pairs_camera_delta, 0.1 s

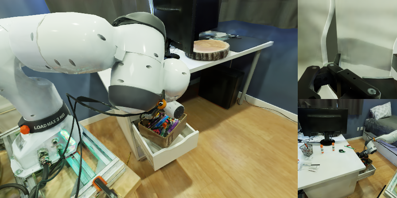R -5 -22 978, -42 -25 87, -18 -92 -36, 82. Camera 438, -9 -81 -58

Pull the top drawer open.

position x=+4 y=+14 z=+10 rotation rx=-2.3 ry=+1.6 rz=-2.1 grip=-1
